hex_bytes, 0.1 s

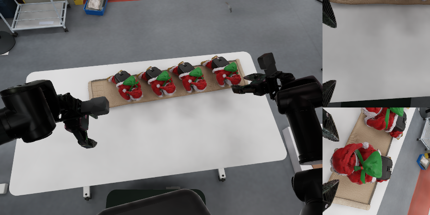R 360 817 496, -37 75 54, 82 0 57, 73. L -230 765 241, 22 97 0, 12 -3 -99, 93. Camera 922, 1 91 41, 100 -1 0

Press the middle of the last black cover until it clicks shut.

7F67FD74C8027EE80B000800800800800800800001
